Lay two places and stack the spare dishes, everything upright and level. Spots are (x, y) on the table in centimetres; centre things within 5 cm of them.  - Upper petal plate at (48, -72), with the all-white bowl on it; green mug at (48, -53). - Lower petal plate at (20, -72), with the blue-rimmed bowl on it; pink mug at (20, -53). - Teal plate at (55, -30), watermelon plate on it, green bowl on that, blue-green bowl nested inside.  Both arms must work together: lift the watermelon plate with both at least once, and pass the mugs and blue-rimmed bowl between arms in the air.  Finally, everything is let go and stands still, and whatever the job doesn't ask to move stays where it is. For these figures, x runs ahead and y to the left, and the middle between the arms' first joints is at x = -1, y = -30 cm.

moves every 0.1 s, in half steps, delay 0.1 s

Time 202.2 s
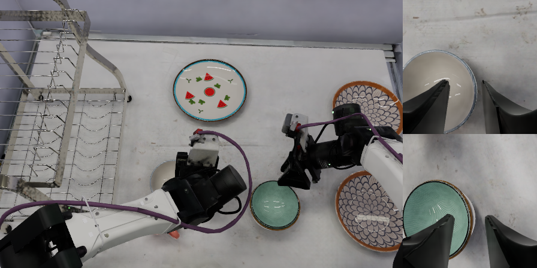C565 R546703317421561507534534588038 L494706321493562578599513499039

R496528491501500498494 L513532494500500500494
R495544485 L514544492
R496546484 L509552494
R495538490 L502552497
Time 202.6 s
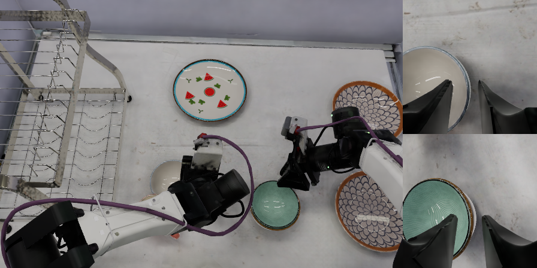C565 R546706316421561507535535587032 L496711320493563578599514498033

R497524498 L500540500
R496516500 L500526504
R497514498 L504510505
R496514495 L502502504
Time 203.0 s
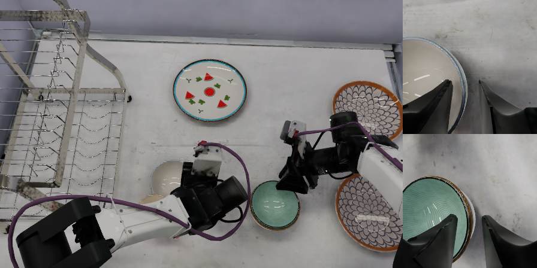C565 R546708316421561508535534587032 L496717319493563577599514498033

R497514493
R498514492
R496510491499498497480 L496502502
R497506493501498498480 L495502501
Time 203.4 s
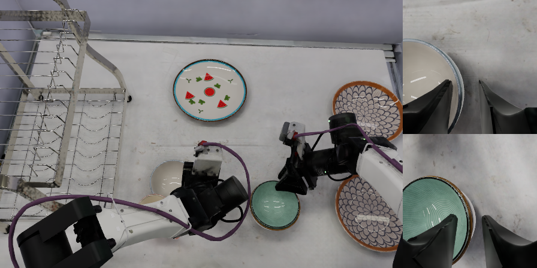C565 R546709315421561508534534587029 L497717320494562578599513498033

R499502497501500498473 L496502500500498500480
R503500499501500498486 L496502500499500502480
R503500499501500498493 L497500501500500500485
R503498499501500498494
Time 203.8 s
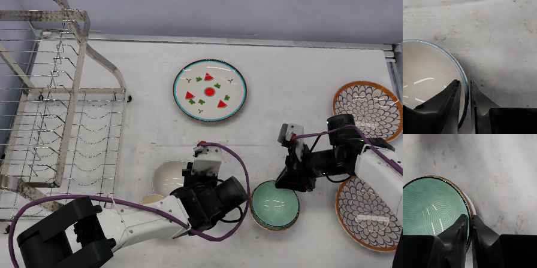C565 R545710314421561507534534588007 L496718320493562578599513499014

R503498499501500498494
hold
hold
R501488498 L501500498497502501487
R501476498 L501500498497502501487
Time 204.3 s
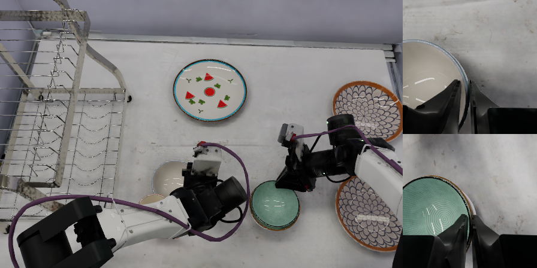C565 R545710314421561507534534588007 L496718320493562579599513499011

R501450498 L502492497497500501493
R502428501 L502488497497502501495
R499422502 L502486497497500501495
R493402503504500505494 L501472498497500501495
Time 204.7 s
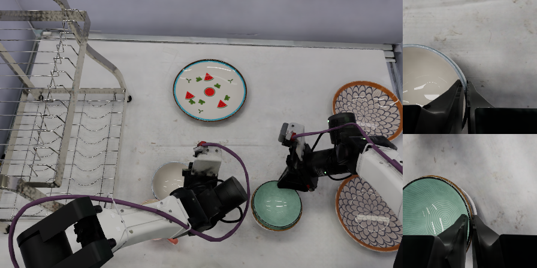C565 R546707314423564507536533587007 L496717320493561579599513498006

R492392498502500508494 L502456497
R490398494500498507494 L501450498
R490406494499498509494 L506440501
R489432491499498509494 L510440506504500493495
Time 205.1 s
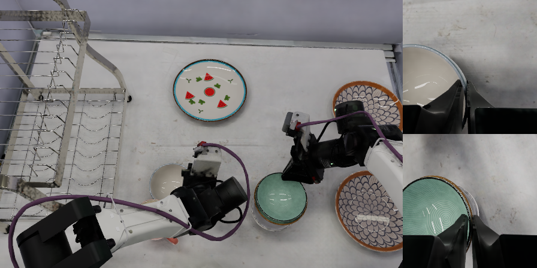C565 R547697316424564508536531588007 L495718318491564576599517498006

R490452489499498509494 L514442511506500490495
R489462491501498510494 L514450511508500491495
R489462496504498509494 L514454511507500492495
R489462498504498509494 L514456511507500492495
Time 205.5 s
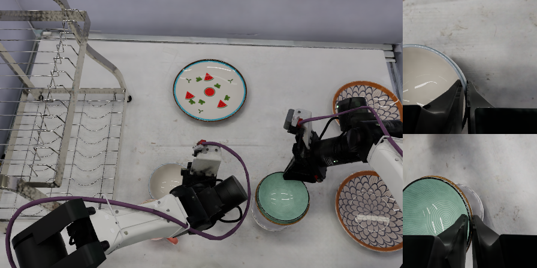C565 R547695315424565507536533587007 L495716318491564576599516497006

R488462500504500509494 L512456512507500492495
R488464500504500509494 L513460510507500492495
R488470500504500509494 L511470509506500494495
R488480500502500508494 L506484506
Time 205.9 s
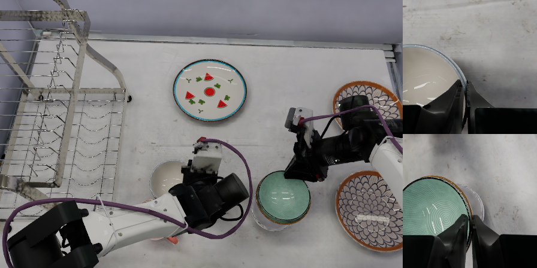C565 R547692315424564508536532588007 L496711319494563577599513498006

R489490498498500508494
R493496500497500505494 L496504500
R496498500 L496504500
L497504501
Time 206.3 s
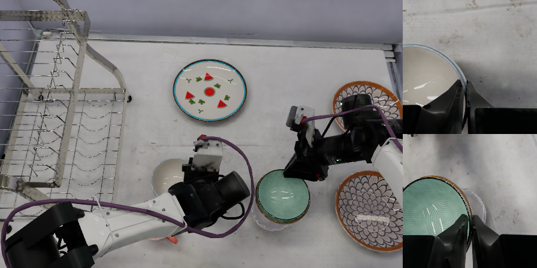C565 R546690315422562508535532588007 L497710319494563578599512498006

L496504502
R499504502 L496504502
R499504502 L496504502
R499504502 L497504501
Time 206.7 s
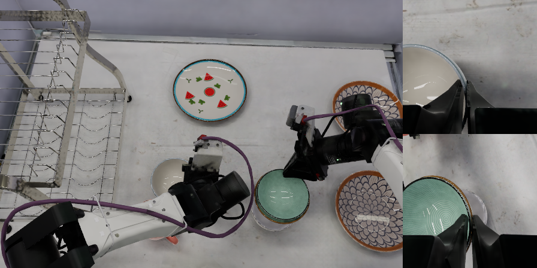C565 R545689315422562508535533588007 L497710319494563578599512498006

R501504503 L497504501
R501504503 L498504499
R501504503 L497504501
R501504503 L500506500
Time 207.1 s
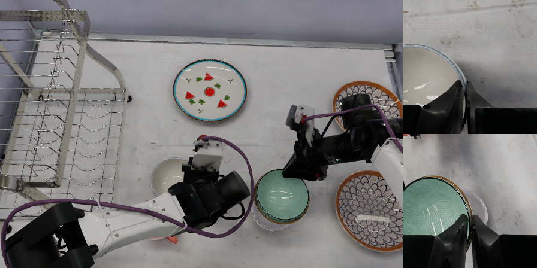C565 R545689314422562508535533588007 L497710320494562578599513498006

R501504503 L500506500
L500506500
L500504500
L500504500
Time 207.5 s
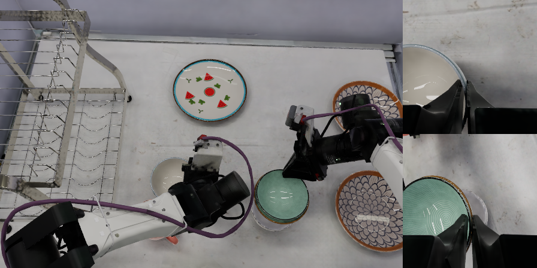C565 R545690315422562507535534588007 L497710320494562578599513498006

L500504500
R497502512500502500494 L500504500
R493504526500506500494
R483506555502512501494
R476506579502518501494
R477504577504518500494
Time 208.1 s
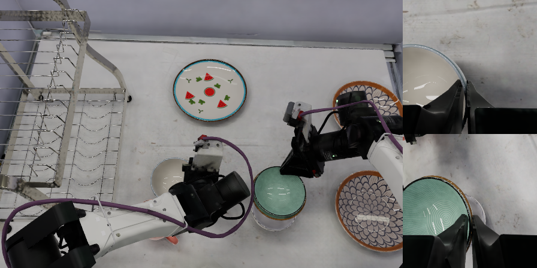C565 R544691318421561508537535586007 L497710320494562578599513498006

R478504587505522499494
R479504593507526497494
R477506603505528496494
R486504585508522495494
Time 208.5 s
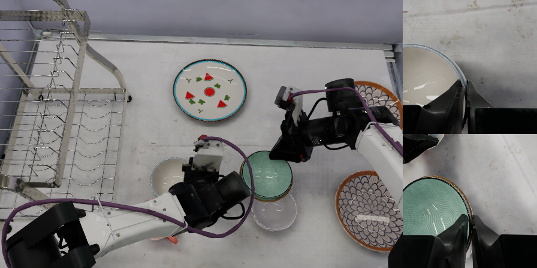C565 R539692328421560513542538582007 L497710320494562578599513498006

R487504588509524494494
R486502592509526494494
R480500607510530495494
R486500589512524496494
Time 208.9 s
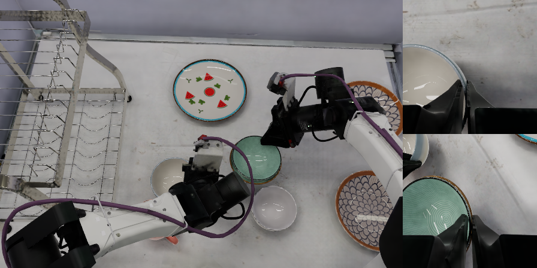C565 R535693338422560519549539578007 L497710320494562578599513498006

R488500593513526494494
R488496598513528494494
R482494615513530494494
R486492597515524495494
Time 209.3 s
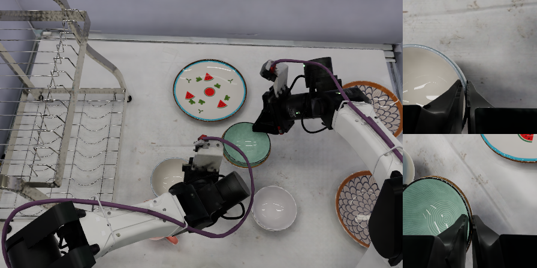C565 R531696348425561524556540572007 L497710320494562578599513498006

R488494598515526495494
R488492600515528495494
R481488617516530496494
R487486599519526495494
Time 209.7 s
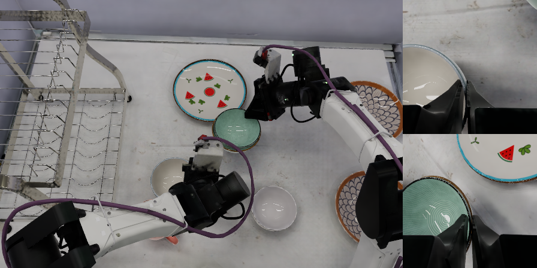C565 R528698359428562529562541567007 L497710320494562578599513498006

R488484600519528495494
R490484601516528496494
R483478621518532497494
R491480600519526495494
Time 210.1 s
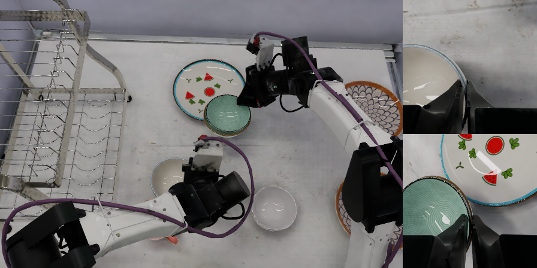C565 R524699370430562536568541561007 L497710320494562578599513498006

R493486594516528496494
R490484597516530496494
R484478616519532495494
R484486616519532495494
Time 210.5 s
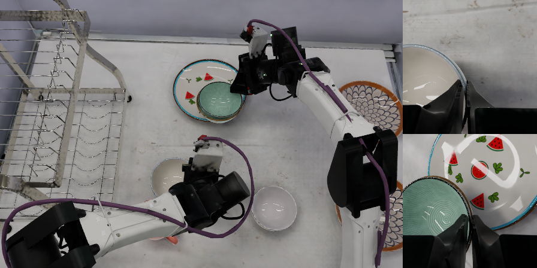C565 R520701380434563541573540555007 L497710320494562578599513498006

R491494600515530495494
R497498582513528494494
R507492562513524494494
R511490551516520496494
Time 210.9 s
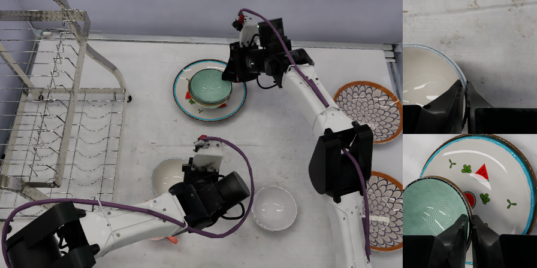C565 R516706391438563546577540549007 L497710320494562578599513498006

R514486543519518495494
R510482546521516496494
R510488546521514496494
R507492546523512497494
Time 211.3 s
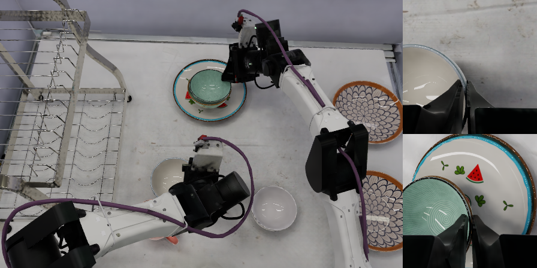C565 R516708392440565547579540546007 L497710320494562578599513498006

R508490545523512497494
R509494543521512496494
R510500541521512496494
R511504539519512495494
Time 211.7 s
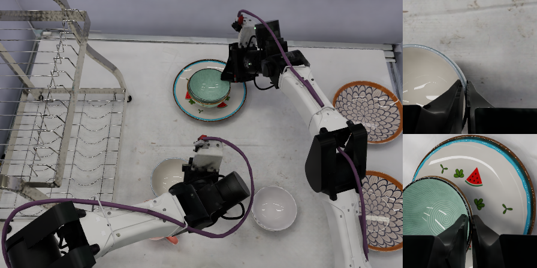C565 R516708393440564548579540546007 L497710320494562578599513498006

R512504538520510494494
R514504534519510493494
R515504533517510491494
R516504531517510491494
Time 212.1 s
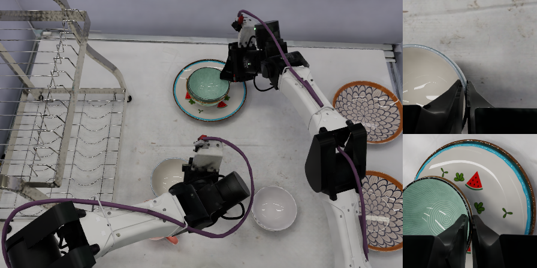C565 R515709394439562549579541546007 L497710320494562578599513498006

R516504531515510490494
R516504531515510490494
R518504527515510490494
R517504526512510491494
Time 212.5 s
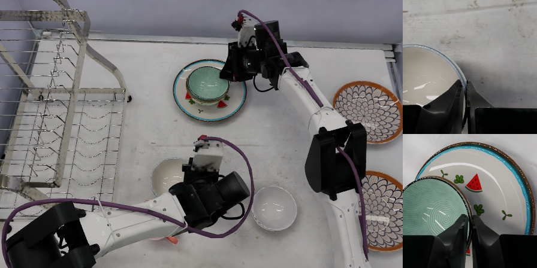C565 R515709395439561551579540547007 L497710320494562578599513498006

R516504519510510492494
R517504515506510490494
R518504513505508491494
R517504510503508490494
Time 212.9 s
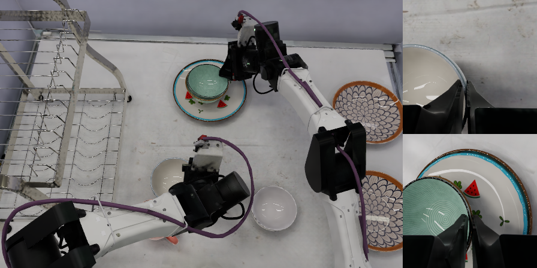C565 R515709397439559553579539547007 L497710320494562578599513498006

R516504508502506492494
R516504505501506494494
R514504504500504496494
R512504500
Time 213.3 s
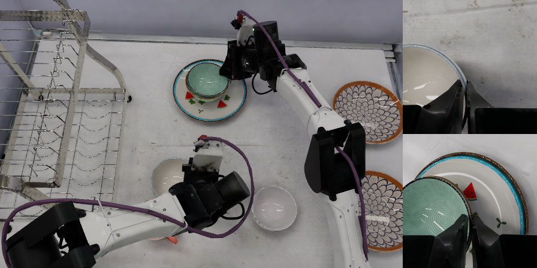C565 R515708398442559556581536546007 L497710320494562578599513498006

R508504498
R508504498
R504502500499500497526
R499500502502500501526
